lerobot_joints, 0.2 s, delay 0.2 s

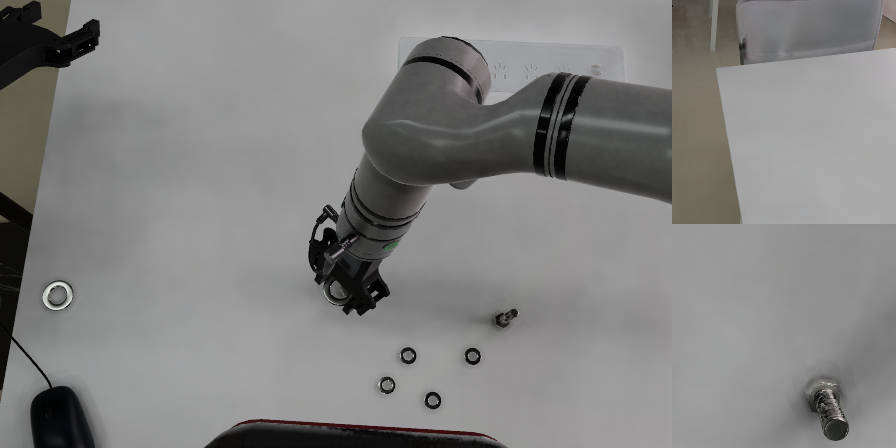R joints 80 100 -153 -66 -81 -64 288, 262 10 99, -17 17 -97, -71 -71 0, 36. L joints -21 -116 52 74 134 59 -129, 524 317 163, 78 -23 -58, -29 -96 0, 62. Camera 125 8 801, 28 1 -96, 4 -100 0
{"right_j1.pos": 80.4, "right_j2.pos": 100.1, "right_j3.pos": -152.8, "right_j4.pos": -66.0, "right_j5.pos": -81.4, "right_j6.pos": -63.7, "right_j7.pos": 287.8, "right_grip.pos": 58, "left_j1.pos": -21.1, "left_j2.pos": -115.9, "left_j3.pos": 52.5, "left_j4.pos": 73.8, "left_j5.pos": 133.8, "left_j6.pos": 59.3, "left_j7.pos": -129.2, "left_grip.pos": 100}

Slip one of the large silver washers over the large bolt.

{"right_j1.pos": 78.5, "right_j2.pos": 99.6, "right_j3.pos": -152.4, "right_j4.pos": -62.2, "right_j5.pos": -80.4, "right_j6.pos": -64.4, "right_j7.pos": 282.5, "right_grip.pos": 51, "left_j1.pos": -21.1, "left_j2.pos": -115.9, "left_j3.pos": 52.5, "left_j4.pos": 73.8, "left_j5.pos": 133.8, "left_j6.pos": 59.3, "left_j7.pos": -129.2, "left_grip.pos": 100}
